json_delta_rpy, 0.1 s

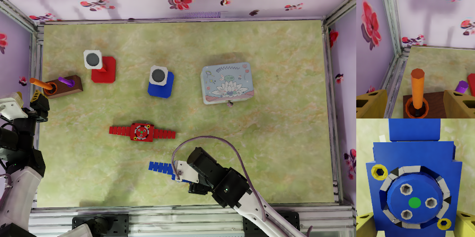R 190 -27 82, -5 38 -92, 97 -18 -13, 66. L 460 483 169, 95 11 -28, 11 -99 -2, 52. Camera 307 20 862, 9 0 -100, -2 -100 0

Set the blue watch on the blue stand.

{"right": {"position": {"x": 1.3, "y": -1.0, "z": 7.5}, "rotation": {"roll": 1.9, "pitch": 2.4, "yaw": -2.6}, "grip": 0.56}, "left": {"position": {"x": -4.2, "y": -10.8, "z": 5.1}, "rotation": {"roll": -1.1, "pitch": -0.2, "yaw": -1.2}, "grip": 0.98}}
